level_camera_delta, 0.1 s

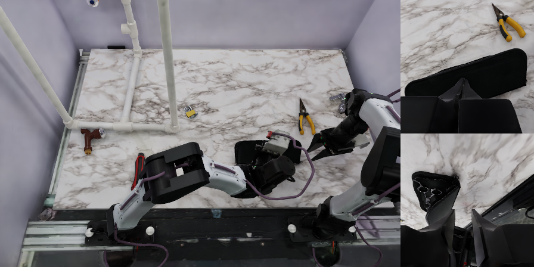R 378 851 420, -21 97 -8, 29 -2 -96, 28. L 229 860 444, 28 28 92, 96 2 -29, 0. Camera 942, 1 86 50, 100 -1 0

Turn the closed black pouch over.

R507514509504519494499 L501505516505495496500
